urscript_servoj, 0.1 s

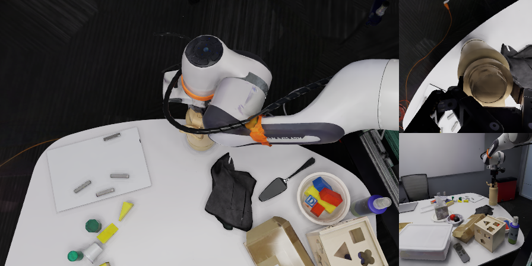R joints -19 30 -20 -94 13 122 -66, 558 -392 223, 1 0 -100, -38 92 0, 68. Camera 685 -73 1189, -10 -27 -96, -93 36 0
servoj([-0.3267, 0.5162, -0.3407, -1.6387, 0.2223, 2.1360, -1.1541])
rq_move(56)

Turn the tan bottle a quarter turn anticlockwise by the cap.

servoj([-0.3972, 0.4939, -0.2583, -1.6302, 0.1612, 2.1169, -1.6491])
rq_move(174)
